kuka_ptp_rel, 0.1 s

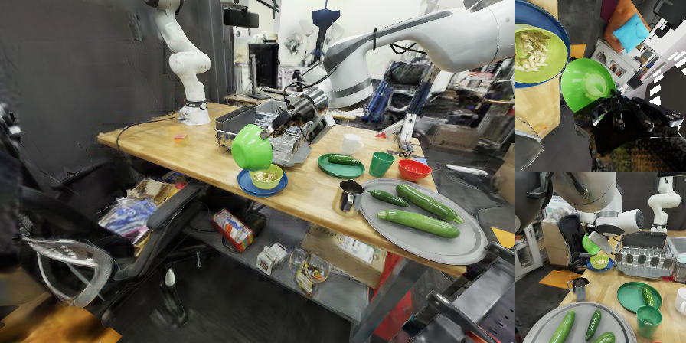R joints -40 68 60 -91 20 128 -58, 668 263 212, -9 93 -36, -62 23 75, 4. Camera 197 529 436, 75 -39 -54, -45 -89 2

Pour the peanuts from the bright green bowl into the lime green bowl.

PTP_REL {A1 4.55, A2 -6.07, A3 -4.02, A4 -2.32, A5 -3.20, A6 2.66, A7 6.38}
GRIP(0.0)
